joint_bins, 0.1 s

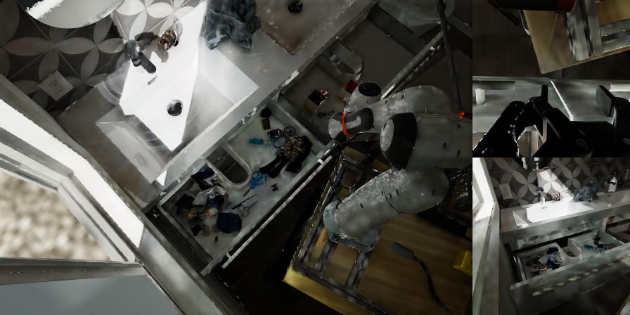R joints -26 -2 -42 -166 -12 155 -41, 111 -275 -82, -12 13 -98, 27 96 10, 59. Camera 266 345 1240, 14 -26 -95, -88 -48 0

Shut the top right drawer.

128 128 128 128 128 128 128 180
